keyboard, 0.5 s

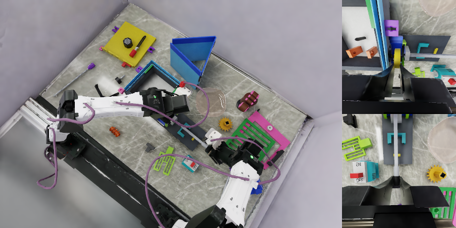R 164 813 56, -54 71 46, 64 0 77, 22. L -18 783 198, 21 94 27, 76 2 -65, 16. Camera 883, 0 97 25, 100 0 0

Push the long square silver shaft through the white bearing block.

R> x15 L> f15 w1 x16
